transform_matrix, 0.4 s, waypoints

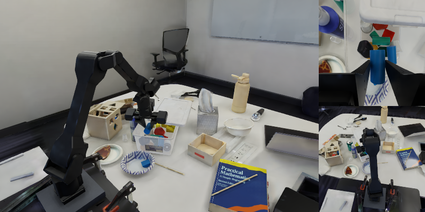R 424 135 149, 25 16 -95, 52 -85 -1, 24. Camera -104 -474 646, 63 64 -44, 70 -72 -3
matrix: 0.816 0.521 0.252 0.424 0.494 -0.854 0.164 0.135 0.301 -0.009 -0.954 0.149; gripper: 0.024

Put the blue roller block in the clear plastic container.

matrix: 0.817 0.511 0.266 0.431 0.481 -0.859 0.174 0.148 0.318 -0.014 -0.948 0.097; gripper: 0.015
